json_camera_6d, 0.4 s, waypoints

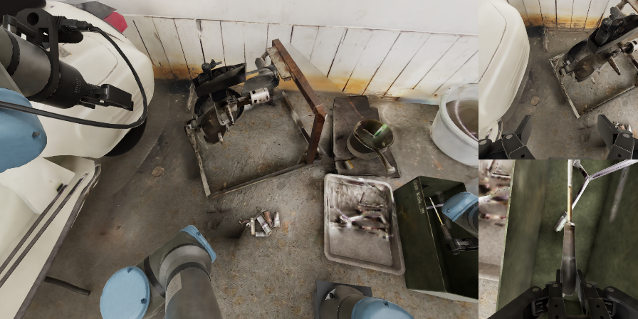R 734 299 689, 5 50 87, 100 -1 -5, 21. L -287 -123 460, 8 1 100, 99 7 -8, 88. Camera 939, -5 -50 -87
{"right": {"position": [0.734, 0.299, 0.689], "rotation": [0.013, -0.867, 0.498, 0.999, -0.014, -0.050], "gripper": 0.021}, "left": {"position": [-0.287, -0.123, 0.460], "rotation": [0.075, -0.997, -0.001, 0.994, 0.075, -0.085], "gripper": 0.088}}

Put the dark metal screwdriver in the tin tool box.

{"right": {"position": [0.736, 0.329, 0.738], "rotation": [0.014, -0.866, 0.500, 0.999, -0.012, -0.049], "gripper": 0.000}, "left": {"position": [-0.287, -0.123, 0.460], "rotation": [0.075, -0.997, -0.001, 0.994, 0.075, -0.085], "gripper": 0.088}}
